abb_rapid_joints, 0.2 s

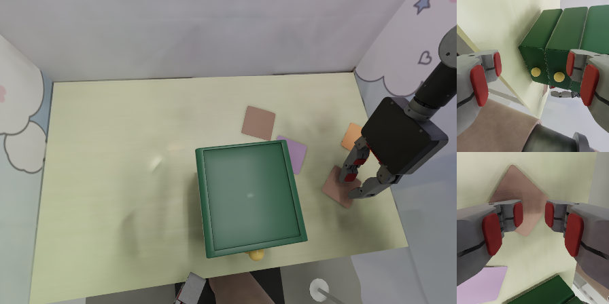R joints -37 101 -116 40 28 -115 -57, 312 -327 43, -45 3 -89, -89 9 45, 41. L joints -94 -93 -74 -92 27 147 121, 139 136 91, 75 -50 -44, 36 -24 90, 106. Camera 285 102 629, 26 -14 -95, -11 -99 12
T_ROB_R: MoveAbsJ [-37.4,101.1,-116.0,40.2,28.4,-115.3,-57.4], vmax, fine, tool0;
T_ROB_R: g_MoveTo 41.2;
T_ROB_L: MoveAbsJ [-94.0,-93.5,-73.7,-92.3,27.5,147.1,121.4], vmax, fine, tool0;
T_ROB_L: g_MoveTo 106.0;

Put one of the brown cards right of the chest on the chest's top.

T_ROB_R: MoveAbsJ [-37.0,101.3,-116.1,39.0,28.4,-114.5,-57.7], vmax, fine, tool0;
T_ROB_R: g_MoveTo 37.9;
T_ROB_L: MoveAbsJ [-93.8,-93.5,-73.7,-92.3,27.5,146.8,121.3], vmax, fine, tool0;
T_ROB_L: g_MoveTo 105.8;
